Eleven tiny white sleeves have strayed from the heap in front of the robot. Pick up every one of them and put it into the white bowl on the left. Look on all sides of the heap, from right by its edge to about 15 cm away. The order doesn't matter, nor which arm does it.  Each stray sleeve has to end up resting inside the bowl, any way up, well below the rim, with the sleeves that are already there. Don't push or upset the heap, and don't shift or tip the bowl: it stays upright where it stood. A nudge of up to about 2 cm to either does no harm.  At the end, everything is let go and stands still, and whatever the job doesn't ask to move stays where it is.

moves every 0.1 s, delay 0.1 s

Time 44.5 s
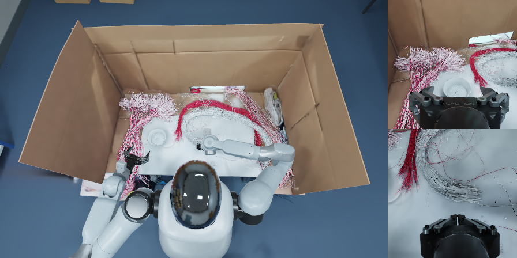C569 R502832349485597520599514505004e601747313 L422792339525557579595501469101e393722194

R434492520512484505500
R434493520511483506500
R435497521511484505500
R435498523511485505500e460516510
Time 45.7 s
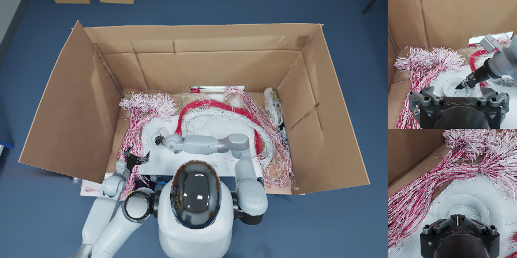C569 R430837368451579537576518563004e556756327 L422792339525557579595501469101e393722194

R499509503
R499501502
hold
hold
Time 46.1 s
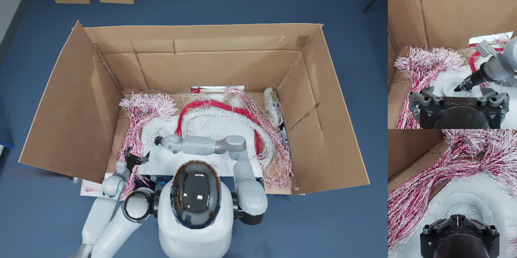C569 R430840369452579537576518562004e553758325 L422792339525557579595501469101e393722194

R499499501500500501514
R500499500500500500510
R505493499500501500506
R507487497
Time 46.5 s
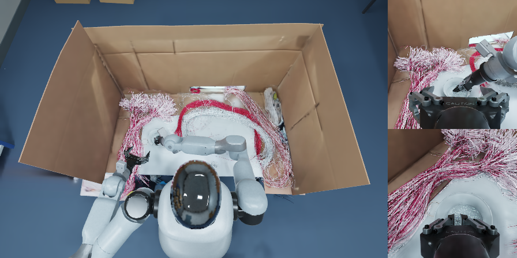C569 R430839369452579537577518561014e555758325 L422792339525557579595501469101e393722194

R521481490499501499500
R533477485497501497500
R546479478493503494500
R554482473491505492500
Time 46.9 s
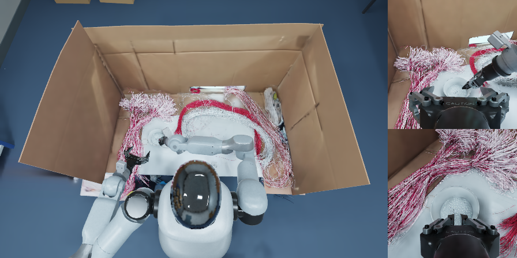C569 R444832363458584534580517557014e566756325 L422792339525557579595501469101e393722194

R558488471491505492500
R559492471491505492500
R560496471490505491500e536482497
R560499472490505491500e535479498
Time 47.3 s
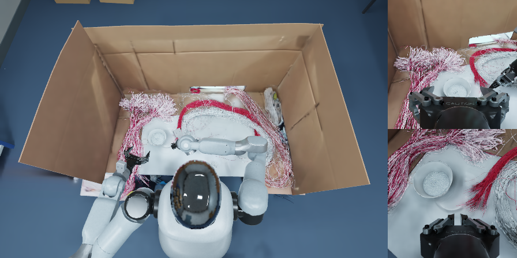C569 R470830351473594523587514547014e581753322 L422792339525557579595501469101e393722194

R562503474491505490500
R562507471490506490500
R561509472490506491500
R560512473490506491500e530477493
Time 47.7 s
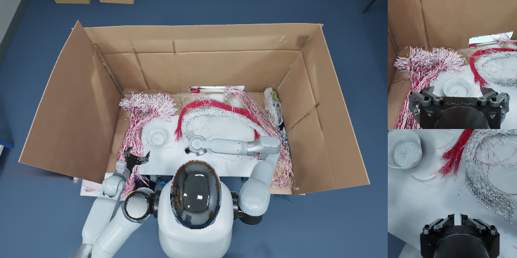C569 R496833340488599511592507538014e594746320 L422792339525557579595501469101e393722194

R554515475491505491500e523476497
R548515481493504492500
R537517484496503495500
R529518487498501497500
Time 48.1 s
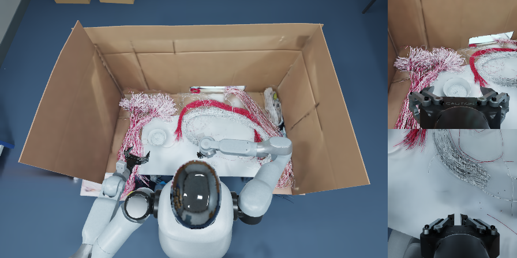C569 R516839333499600501595500531014e602740317 L422792339525557579595501469101e393722194

R516516489e506489501
R508513494e501487507
R505506501
R503502500
